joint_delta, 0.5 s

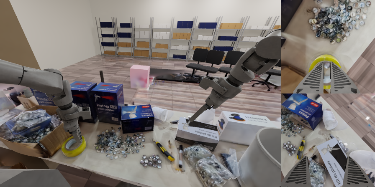R joints 3 -82 -80 -119 80 -76 14, 246 -292 223, 26 22 -94, 64 -77 0, 119. L joints -31 62 144 -104 -45 45 -39, 204 373 67, 0 1 -100, -93 -38 0, 19. Base. Camera -229 25 635, 86 -1 -51, 0 -100 1

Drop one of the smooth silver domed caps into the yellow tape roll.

L498509511511515483490496 B500500500
